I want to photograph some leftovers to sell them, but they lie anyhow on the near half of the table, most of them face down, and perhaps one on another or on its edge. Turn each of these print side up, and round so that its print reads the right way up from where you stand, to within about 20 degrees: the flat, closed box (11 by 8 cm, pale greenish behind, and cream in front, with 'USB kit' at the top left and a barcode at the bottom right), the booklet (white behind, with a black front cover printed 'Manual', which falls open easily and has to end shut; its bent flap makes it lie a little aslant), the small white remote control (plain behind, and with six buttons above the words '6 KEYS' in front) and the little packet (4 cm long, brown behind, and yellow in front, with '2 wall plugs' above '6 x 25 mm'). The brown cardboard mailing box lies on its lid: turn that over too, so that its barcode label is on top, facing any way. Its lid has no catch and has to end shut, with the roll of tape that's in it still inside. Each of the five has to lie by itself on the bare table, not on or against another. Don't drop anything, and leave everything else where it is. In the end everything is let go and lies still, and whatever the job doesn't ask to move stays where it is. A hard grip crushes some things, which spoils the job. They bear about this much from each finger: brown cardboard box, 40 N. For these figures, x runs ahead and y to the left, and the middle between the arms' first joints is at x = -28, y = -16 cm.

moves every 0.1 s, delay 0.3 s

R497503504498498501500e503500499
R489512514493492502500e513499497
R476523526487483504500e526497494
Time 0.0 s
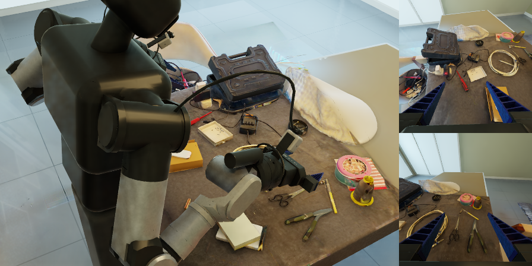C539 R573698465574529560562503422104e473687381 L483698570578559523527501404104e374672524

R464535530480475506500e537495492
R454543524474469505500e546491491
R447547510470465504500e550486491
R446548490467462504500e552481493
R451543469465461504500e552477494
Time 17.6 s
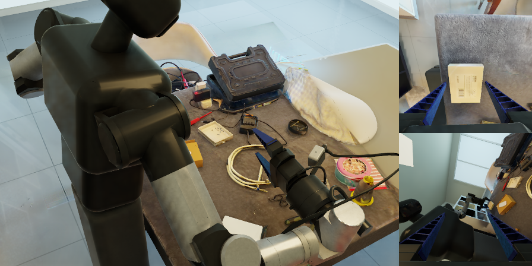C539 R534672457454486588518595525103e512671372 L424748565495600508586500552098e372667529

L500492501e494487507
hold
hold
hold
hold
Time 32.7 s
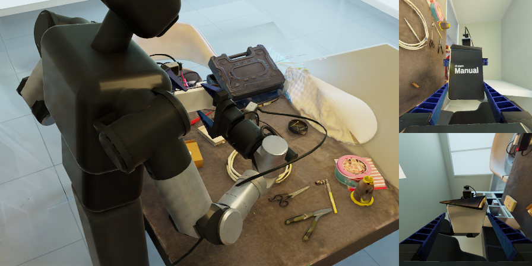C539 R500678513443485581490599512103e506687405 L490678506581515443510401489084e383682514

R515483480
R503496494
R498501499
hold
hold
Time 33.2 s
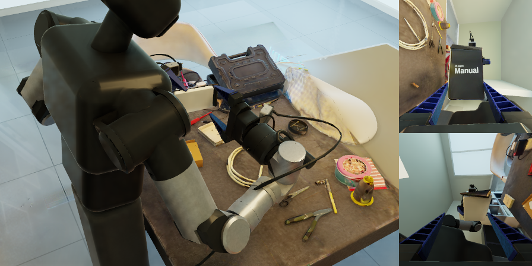C539 R508672502444485581491599512103e509684398 L490678506581515443510401489084e382682514

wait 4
L501505504502498501490e498499500
L502519515505495503490e495496501
L502538529511491507490e491493504
L499556543516488511490e487489506
L490568554521487513490e484486508
L478576564526488516490e482483508
L465579570529490518490e482481509
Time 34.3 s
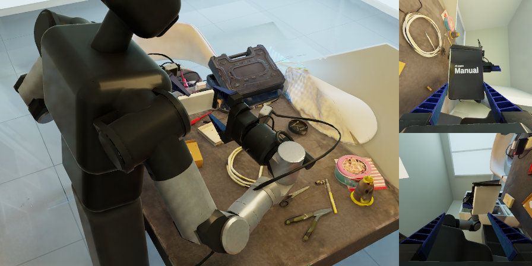C539 R508673502443485581490599512103e508685398 L491690516584527454519404478084e380680515

L453574573532493519490e482479509
L442566572534497520490e482478509
L438554568533501520490e484478509
L438542561531504520490e486479509
L443530553528506518490e489481508
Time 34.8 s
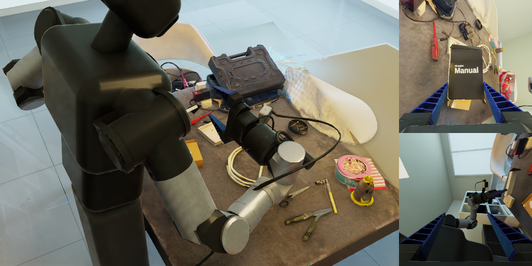C539 R508673502443485581490599512103e508685398 L475728553576565495550438439084e371671520

L452519541522508515490e491484506
L464512529516507512490e494488505
L478506517509504507490e497493503
L492503505503502503490e499497501
L498501501
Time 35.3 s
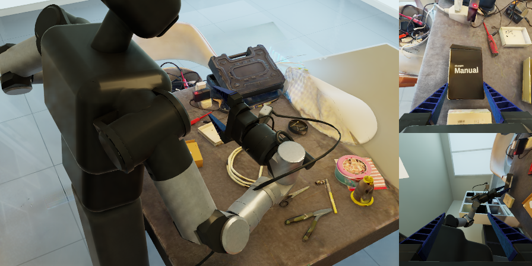C539 R508673502443485581490599512103e508685398 L447745582555579528553493416084e365661524

hold
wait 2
L501505500
L501509500
L501511500
L501510500
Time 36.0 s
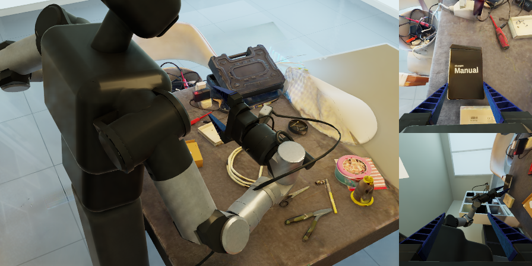C539 R508673502443485581490599512103e508685398 L443747584552580531551500414084e364660525

L501507500
L501504500
L501501501500500500520
L501500500500500500520
L501500500500500500516
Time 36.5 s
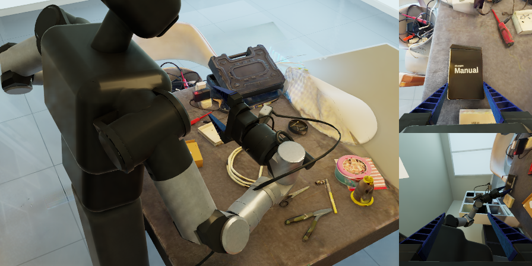C539 R508673502443485581490599512103e508685398 L443751584552580530551500414084e365662525

hold
hold
hold
hold
L500488500
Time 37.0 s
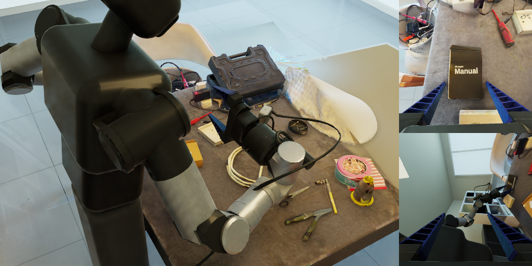C539 R508673502443485581490599512103e508685398 L444751584552580531551500414102e365661525

L500476500
L499465500
L499459499
L500474500
L500493500
L498501498
L498501498
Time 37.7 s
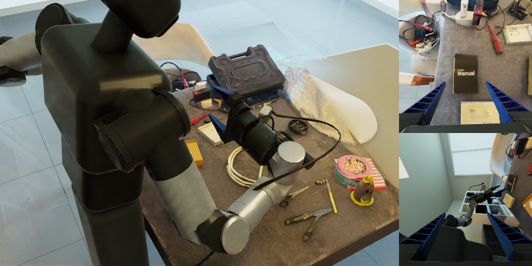C539 R508673502443485581490599512103e508685398 L444737585552580531552500414102e362656525

L499501499
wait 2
L510504487499505501500e503505500
L537512456497518502500e511517504
L568514420496534501500e522531509
L581506397497545500500e532538512
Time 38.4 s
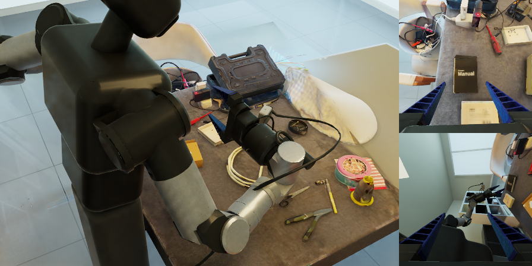C539 R508673502443485581490599512103e508685398 L444737584551580530550500414102e363656526

L575495392500548499500e537537513
L558488408502543497500e535530512
L534489441502528497500e524518508
L514494477501511499500e511507504
L504498495
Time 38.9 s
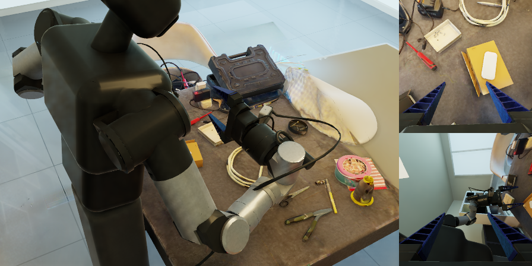C539 R508673502443485581490599512103e508685398 L474740539555583490484498401102e374669529

hold
hold
hold
hold
hold
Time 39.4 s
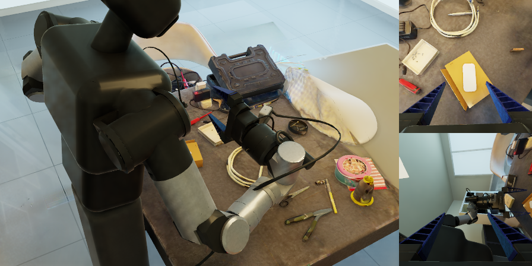C539 R508673502443485581490599512103e508685398 L480738529554582481468499405102e379673531

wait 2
L501501499500499500461
L501502498500499500461
L502503496500500500475
L502504496500500500494
L502504497
L501503499500499500500
L501503499
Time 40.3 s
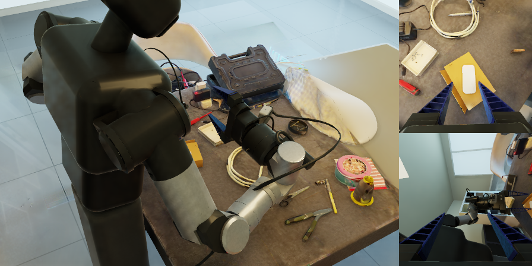C539 R508673502443485581490599512103e508685398 L481739528554582482468500405064e380674530

L501504497
L501505497500498500500
L501504497
L500504496
L500504497
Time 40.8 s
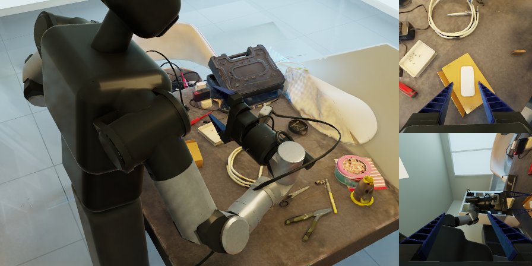C539 R508673502443485581490599512103e508685398 L481740526554582483469500405064e381676529

L500505499
L499506501
L499506501
L499504500
L499504500
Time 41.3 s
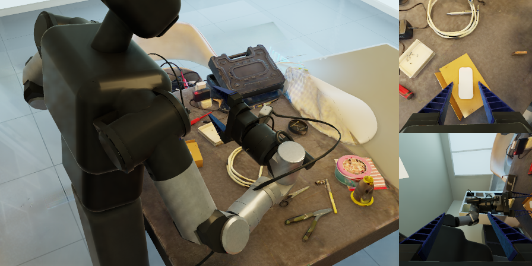C539 R508673502443485581490599512103e508685398 L482742525555582483470500405064e381677527

L499504501
L499504501
L499504500
L500504500
L500504501
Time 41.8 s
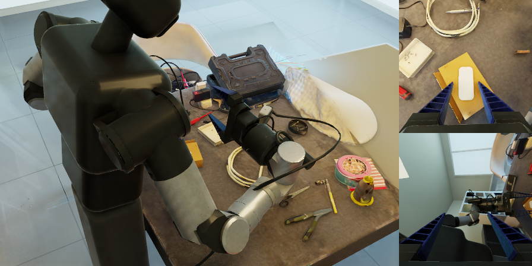C539 R508673502443485581490599512103e508685398 L482743525555582483470500405064e381677527

L500503501
L500503501
L500503501
L500504501
L500500500
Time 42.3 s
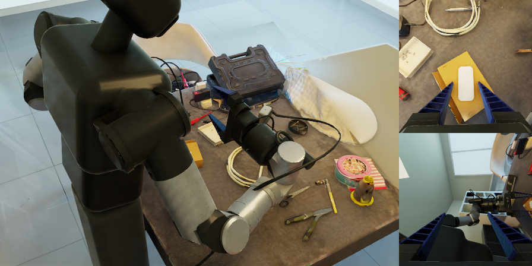C539 R508673502443485581490599512103e508685398 L482745525555582483470500404064e381677526

L500500500
hold
hold
hold
hold
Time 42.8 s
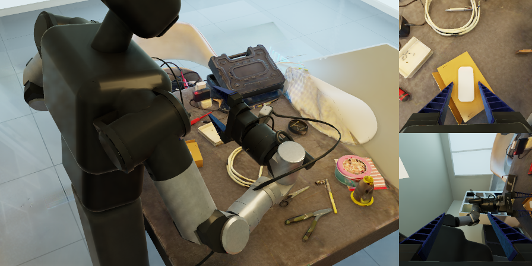C539 R508673502443485581490599512103e508685398 L482745525555582483470500405064e381678526

L500500500500500500460
L500500500500500500460
L500501500500500500460
L500500500500500500464
L500500500500500500464
L500500500500500500464
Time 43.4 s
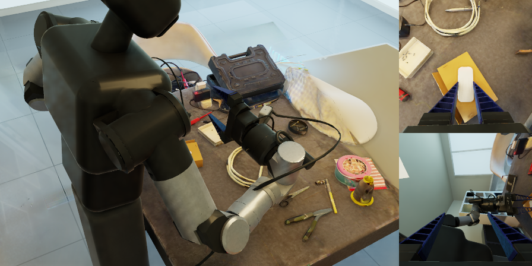C539 R508673502443485581490599512103e508685398 L482745525555582483470500405037e382678526

R500495500 L500492500
R500490500 L500484500
R501493500499501497500 L501484501493496499490
R501498500498502493500 L501489500486492500490
R500501500498502491500 L499493503484490501490
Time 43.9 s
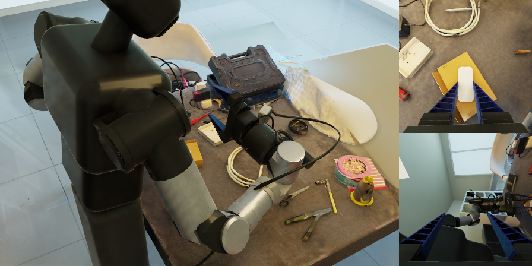C539 R507672502443485581489599511103e509684398 L482743525554582483471500404037e382677527

R499503500498502492500 L500493502483491501490
R499504500498502492500 L500492502484491502490
R498505500498502492500 L501492501484491502490
R497506500497501492500 L502491500483492502490
R496507500497501492500 L502491500483491503490
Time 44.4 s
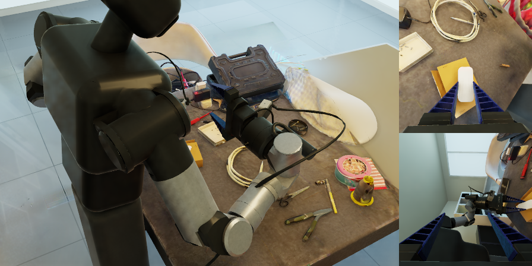C539 R507671502445494583501600508103e510683395 L483737523557576469484473405037e382676529

R496507501498501491500 L502490500483491504490
R495508500498501491500 L502489499483492504490
R495509500497501492500 L503489499483493504490
R495509501497501492500 L503489498483493504490
R494510501498501492500 L503489498483493505490
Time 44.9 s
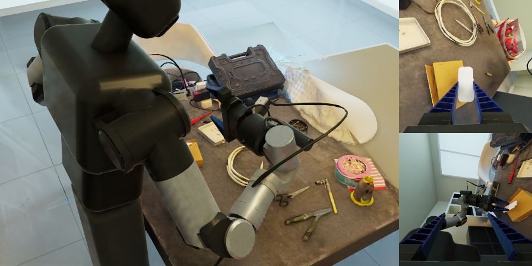C539 R506675502447506584516599503103e511682392 L483732522559567455501444417037e384677531

R494511500498501492500 L504488498483493505490
R494511500497501492500 L504488498483494505490
R494511501497501491500 L503488497483494505490
R493511501498500491500 L504488497483494506490
R493511501498500492500 L504488496482495506490
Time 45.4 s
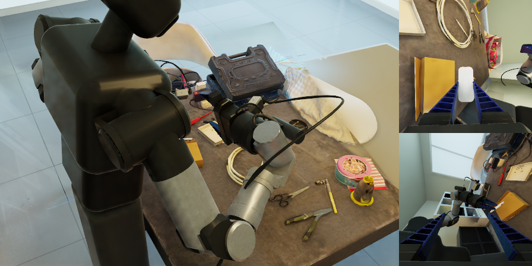C539 R503680503450518585530595498103e511681390 L485726520559556442517421440037e388678534

R493512501497501492500 L504488497482496506490
R493512500497500492500 L504489497483496507490
R492512500498500492500 L504488496483496507490
R494512501498500492500 L504488495482496507490
R492511501497500492500 L504489496483497508490
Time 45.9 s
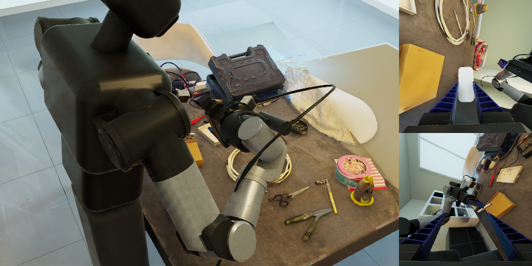C539 R500687504455529584544590492103e511681388 L487719518559543432531410471037e392680535

R493511501497500492500 L504489496483498508490
R493510501498499492500 L504489496483498507490
R494510501498500491500 L503490496482498508490
R494509502498500492500 L503490497483499508490
R494507501498499493500 L503492497485499507490
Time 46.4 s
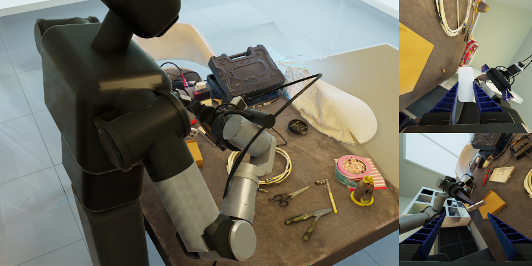C539 R497693504460540583556582487103e510681388 L489713516558528424546411502037e397681537

R496504501498499495500 L502495498490500505490
R496503501499499495500 L501496498491500504490
R497503501499500495500 L502495499490500504490
R497503501499500496500 L501496498490500505490
R497502501499499496500 L501496499493500504490
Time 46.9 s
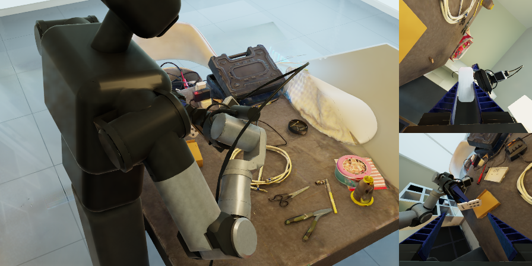C539 R495698505466548581565574484103e511681389 L490709514557515419556421525037e401682537

R498502501498499495500 L501496498490501505490
R498502501498499493500 L501495498486501507490
R497501501499499495500 L501497499490501506490e505497507
R497499501 L501499500496500502490e501496507
hold
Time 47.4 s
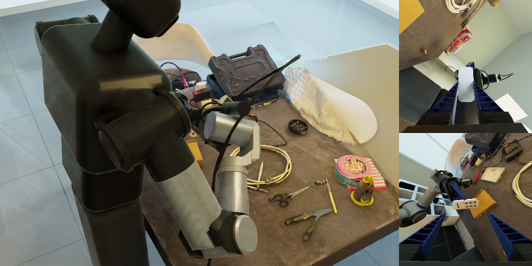C539 R494700505470553579571568481103e511681390 L491707513555506417564433538037e404683538

hold
hold
hold
hold
hold
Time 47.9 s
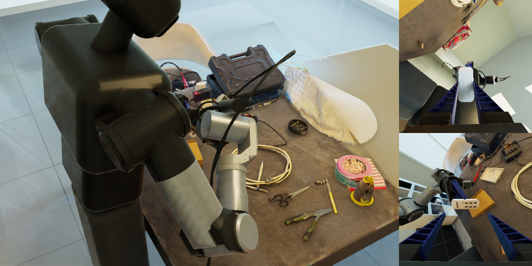C539 R493700505471555578573566481103e512681391 L491706513555502416566437542037e405682539

hold
R497503507
R495505513
R495506513
R497506510
R498506508
R498505507
R498504506
R499503505
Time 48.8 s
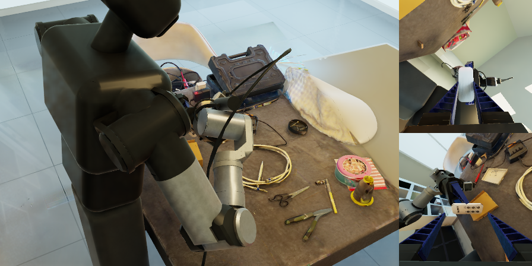C539 R491703511471555578573566482103e511683396 L491706513555502416566437542037e405682539

R499504505
R499504505
R499504504
R500502503500500500460
R500501501500500500460
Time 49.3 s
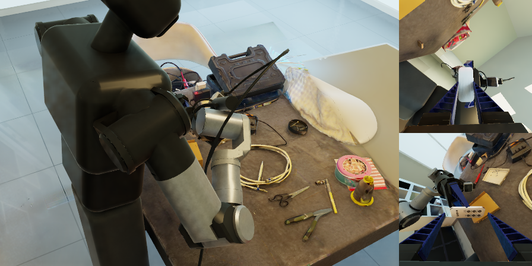C539 R490704513471555578573566482103e510684398 L491706513555502416566437542037e405682539

R501501500500500500460
R499499500500500500460
R499499500500500500460
R499499501500500500460
hold
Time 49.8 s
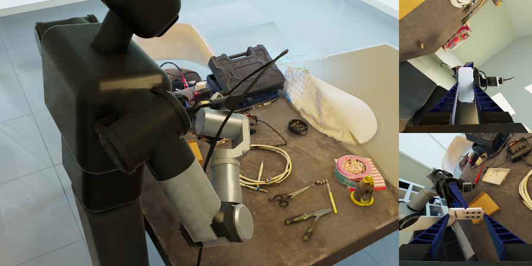C539 R490705514471555578573565481082e510684399 L491706513555502416566437542037e405682539

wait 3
L500501500500500500527
L500501500500500500527
L500500500500500500522
R502502499
R502502499
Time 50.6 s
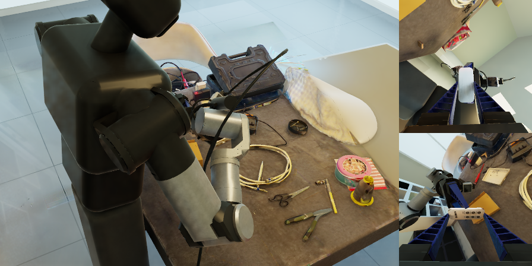C539 R490705514471555578573565481082e510684399 L491706513555502417566438542049e405682539

R501501499
R501501499
L496499505
L493499510
L485488524500500500540
L478476533500500500540
L486484523501500501526e490485515
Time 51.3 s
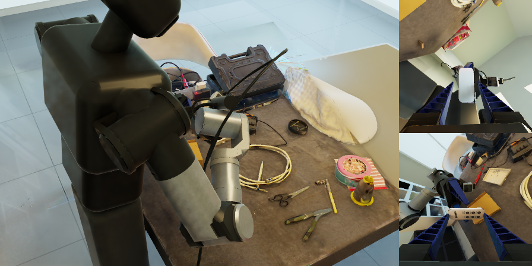C539 R490705514471555578573565481082e510684400 L490706514555502416566437542062e405682540

L495497506501500501507e495492508
L499502499
hold
hold
hold
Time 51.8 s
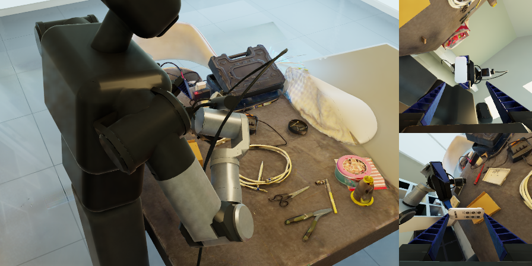C539 R490705514471555578573565481082e510684399 L484700523555502416566437541102e402677545

R499507495499498497490e502498497
R498524481494491490490e510493493
R498546461488482481490e520486490
R507563440483476473490e528478486
R521571419477471469490e532471482
R535568401473467468490e533465482
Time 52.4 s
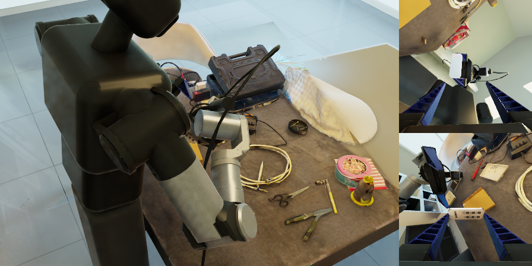C539 R489712508470563572582556485082e513681397 L484700523555503416566437541102e402677545

R551557389471467470490e531460480
R561541383469469474490e526458478
R563522388470472478490e521459480
R557507401473478483490e515463482
R543498424479485489490e509471486
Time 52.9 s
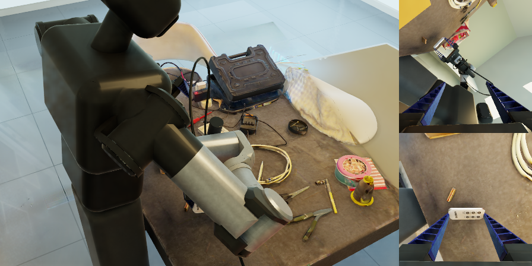C539 R507745459489597520597506524082e528665387 L484700523555503416566437541102e402677545

R526496455488491494490e505482492
R510497483495496498490e502493497
R502499498
hold
hold
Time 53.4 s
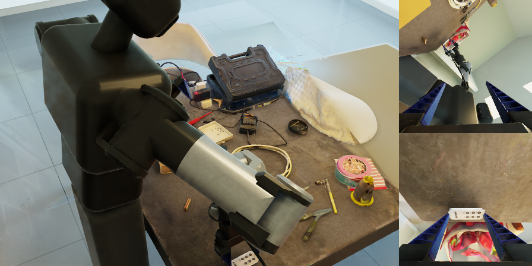C539 R528748420511598482586500551082e534650380 L484700523555503416566437541102e402677545

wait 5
R500505500
R500510500
R499512498
R498511497
R498507498
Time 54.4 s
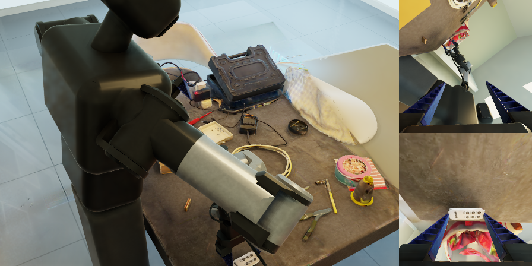C539 R529749420511598482586500552082e534651380 L484700523555503416566437541102e402677545

R498505499
R499503499500500500520
R498502498500500500520
R498501498500500500517
R498501498
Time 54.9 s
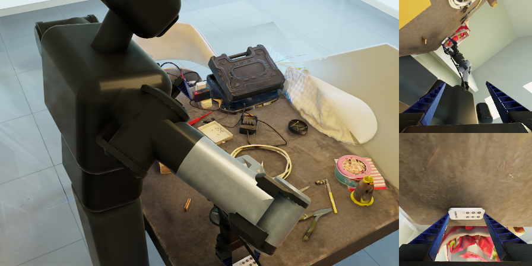C539 R529752420511598482586500552083e533653381 L484700523555503416566437541102e402677545

R498501499
R498501498
hold
R500488499
R500476500
